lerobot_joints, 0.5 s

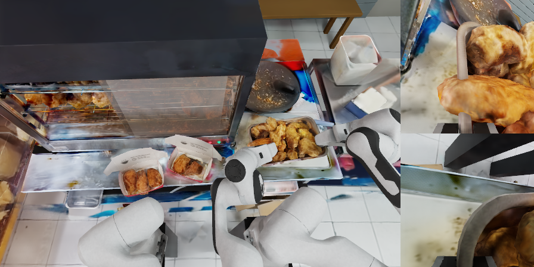R joints 42 -70 -88 -141 -51 108 -146, 319 -508 189, 8 41 -91, -11 91 40, 10. L joints 30 -78 -99 -138 -118 141 37, 301 -211 185, 53 -44 -73, 5 -84 54, 11. Camera -82 33 1100, 46 -2 -89, -4 -100 1
{"right_j1.pos": 42.1, "right_j2.pos": -70.3, "right_j3.pos": -88.2, "right_j4.pos": -140.8, "right_j5.pos": -50.7, "right_j6.pos": 107.9, "right_j7.pos": -145.8, "right_grip.pos": 12, "left_j1.pos": 30.3, "left_j2.pos": -78.0, "left_j3.pos": -99.0, "left_j4.pos": -137.7, "left_j5.pos": -118.2, "left_j6.pos": 141.4, "left_j7.pos": 37.0, "left_grip.pos": 14}

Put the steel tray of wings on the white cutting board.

{"right_j1.pos": 53.9, "right_j2.pos": -74.9, "right_j3.pos": -96.9, "right_j4.pos": -133.3, "right_j5.pos": -59.3, "right_j6.pos": 108.8, "right_j7.pos": -152.0, "right_grip.pos": 0, "left_j1.pos": 33.6, "left_j2.pos": -80.3, "left_j3.pos": -108.6, "left_j4.pos": -131.2, "left_j5.pos": -121.9, "left_j6.pos": 151.3, "left_j7.pos": 27.0, "left_grip.pos": 0}
